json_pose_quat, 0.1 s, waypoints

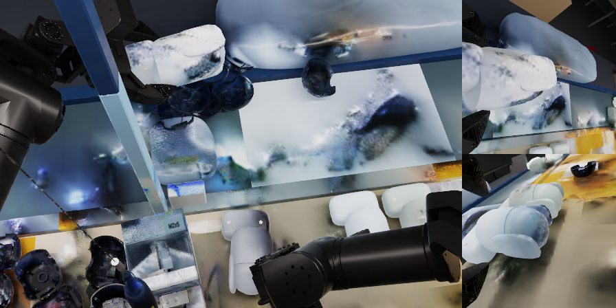R 411 -283 82, 35 -74 -57, 1 61 -79, 92. L 705 36 334, 31 -68 -66, -95 -20 -24, 88. Camera 195 -4 1014, 43 -6 -90, -14 -99 0
{"right": {"position": [0.411, -0.283, 0.082], "rotation": [0.162, -0.072, 0.883, -0.435], "gripper": 0.092}, "left": {"position": [0.705, 0.036, 0.334], "rotation": [0.166, 0.676, -0.611, 0.376], "gripper": 0.088}}

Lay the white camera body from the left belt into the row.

{"right": {"rotation": [0.160, -0.073, 0.884, -0.433]}, "left": {"position": [0.704, 0.040, 0.338], "rotation": [0.163, 0.674, -0.619, 0.370], "gripper": 0.047}}
